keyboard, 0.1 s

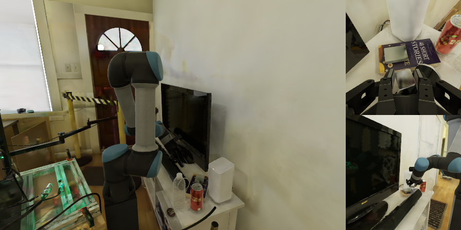R 62 543 900, 58 74 -34, -51 0 -86, 34. Camera 676, 0 25 97, 100 0 0

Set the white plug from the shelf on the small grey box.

> d14 f9 s3 e1 x34
